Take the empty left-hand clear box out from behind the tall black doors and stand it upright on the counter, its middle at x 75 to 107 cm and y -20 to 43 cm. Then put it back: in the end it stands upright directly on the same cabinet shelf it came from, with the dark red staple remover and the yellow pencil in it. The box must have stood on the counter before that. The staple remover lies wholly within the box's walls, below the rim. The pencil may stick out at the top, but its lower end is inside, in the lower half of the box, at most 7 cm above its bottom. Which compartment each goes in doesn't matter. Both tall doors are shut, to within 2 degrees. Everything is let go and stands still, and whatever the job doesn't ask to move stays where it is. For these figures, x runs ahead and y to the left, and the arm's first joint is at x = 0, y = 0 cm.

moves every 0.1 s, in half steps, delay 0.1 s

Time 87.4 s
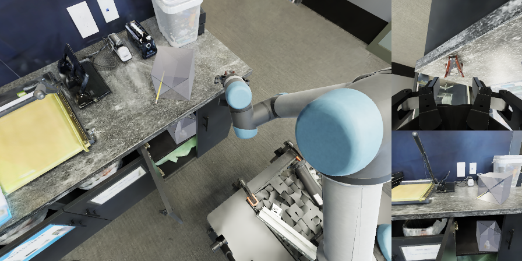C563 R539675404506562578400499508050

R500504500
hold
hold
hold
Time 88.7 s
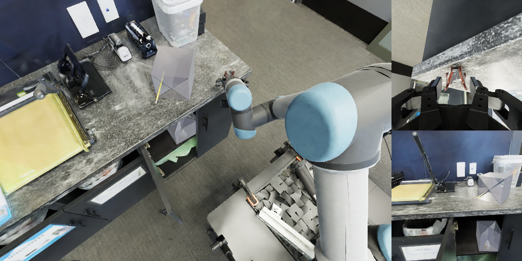C563 R540683408503562579400500504043

R500518507500498500493
R502512504500500500491
R501514506
R500508503500500500492
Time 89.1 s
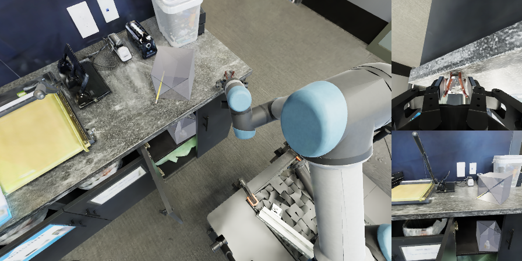C563 R540686409503562579400500503035

R499506504500500500494
R500502503500500500490
R500500503500500500495
R500500503500500500490
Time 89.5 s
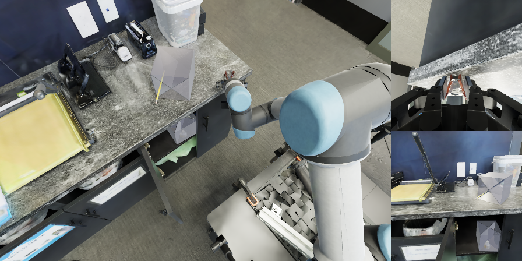C563 R540687409503562579400500503026

R500500503500500500494
R500500503500500500477
R500500500500500500478
R500500500500500500478
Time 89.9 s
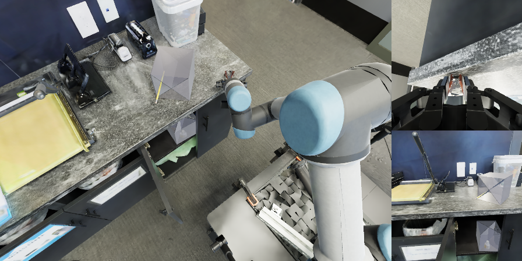C563 R540687409503562579400500503022

R500500500500500500478
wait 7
R500488500
R500476500
R500466500
R500464500
R500472500
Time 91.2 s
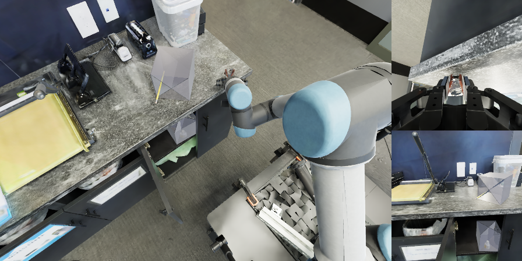C563 R540684410503562578400501503022

R500470500
R500466500
R500458500
R500460500
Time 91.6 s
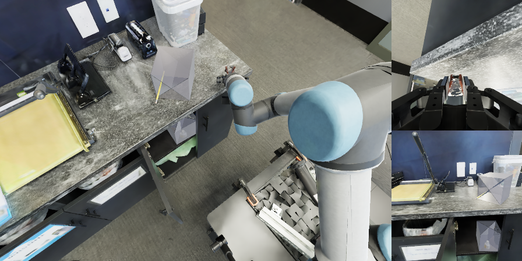C563 R540679410503562578400501503022

R500470500
R500482500
R501490498
R501492498
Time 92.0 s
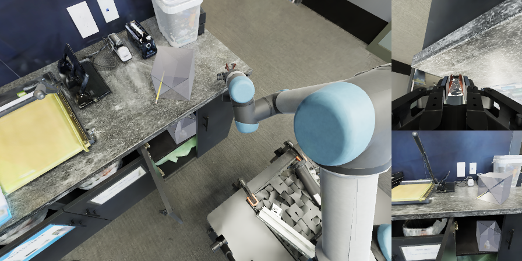C563 R540676410503562578400501503022

R500492500
R500492500
R500492500
R500496500
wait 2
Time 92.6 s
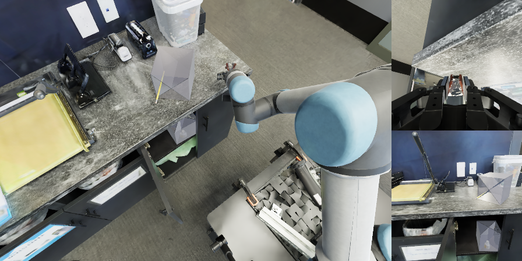C563 R540675409503562578400500503022

hold
R476500478499502502490
R422500420496504502490
R361500340496508502490
R329496275498508499490
R338488248504508498490
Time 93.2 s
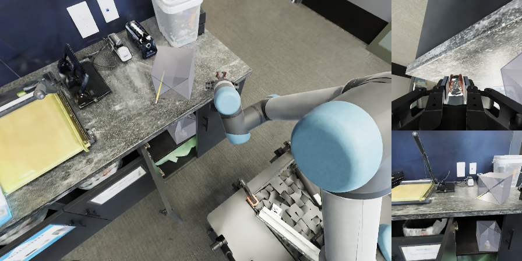C563 R524675392505563577400500506022

R372482266507506497490
R421482336507504500490
R465490421
R493498478
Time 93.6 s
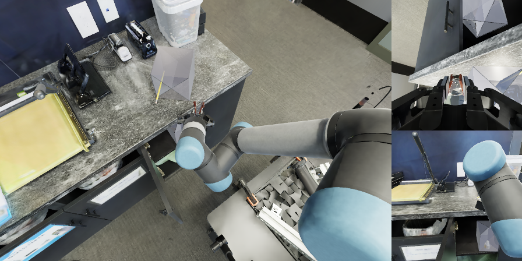C563 R504672356508560579400500510022

R500502497
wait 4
R487506505
R453516525501500498490
R412530548503500500490
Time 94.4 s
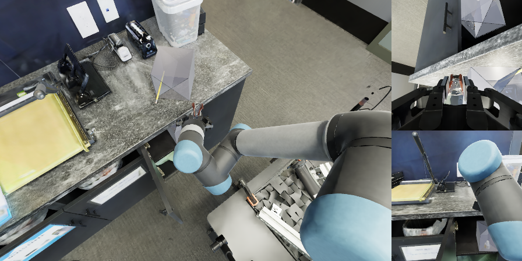C563 R502672355508560579400500510021

R382544563506500499490
R376552561
R390550552
R426540531501502498490
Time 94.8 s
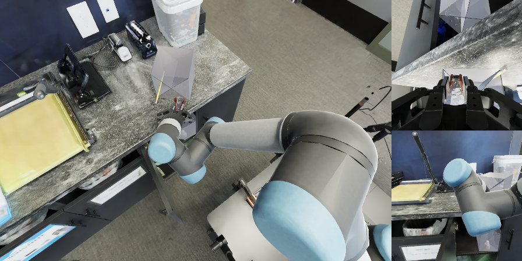C563 R482679366508558581400500510021

R466524513
R492512501
R498508499
R498508499
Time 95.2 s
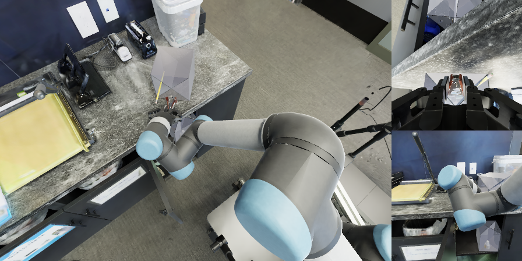C563 R475682368509557581401500511021

R498508499
R500506500
R500504500
hold
hold
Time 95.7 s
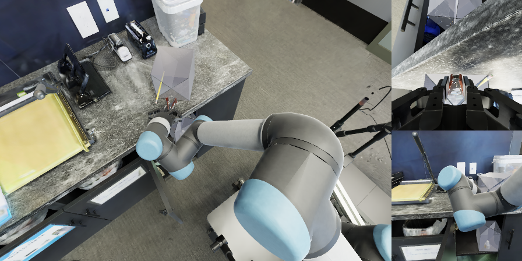C563 R475682368509557581401500511021

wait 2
R500506510
R499510522
R501512530500502500490
R503508524
R504506525
R504504530
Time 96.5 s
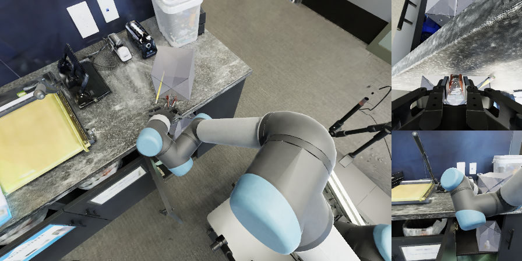C563 R475684372510557581401500511021

R504504535
R505504531
R505504531
R506502533
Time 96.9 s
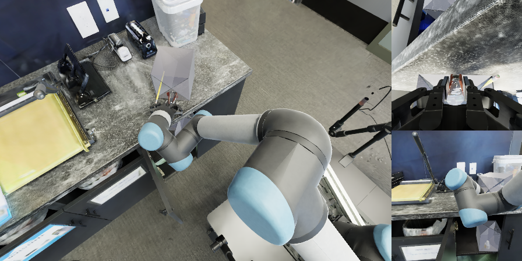C563 R475685377510557581401501511021

R506502536
R506502533
R505502531
R505502528
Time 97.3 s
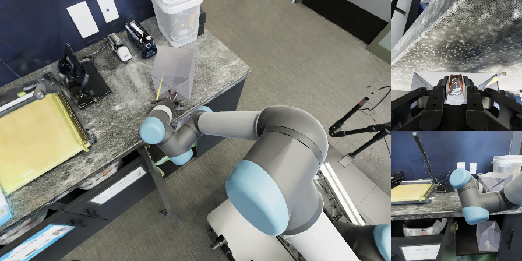C563 R476685383510557581401501511021

R505504523
R504506518
R503504510500502500514
R503500507
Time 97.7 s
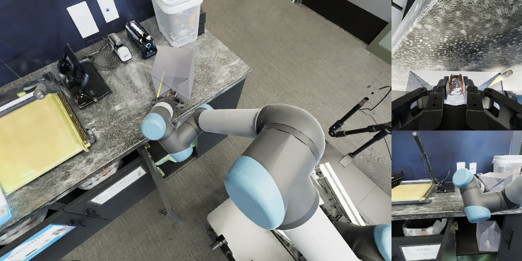C563 R476686386510558581401501512021

R502500504
R500500503499500502496
R500500503499500502489
R502498501500500500489
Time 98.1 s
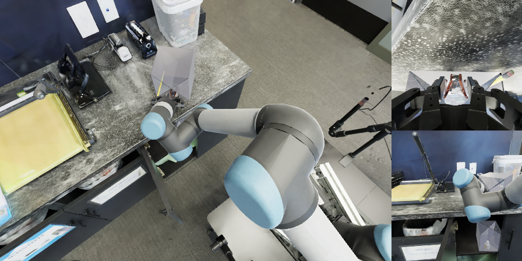C563 R476686387510558581401500512029

R502496501
hold
hold
hold
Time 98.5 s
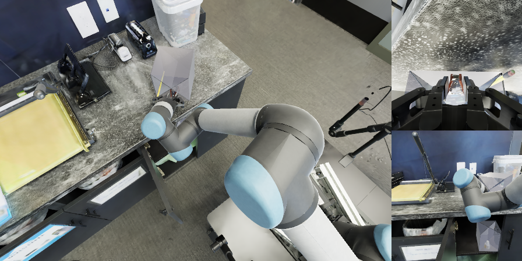C563 R477686387510558581401501512024

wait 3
R500500500502500501505
R500500500502500501505
R500500500500500500505
hold
hold
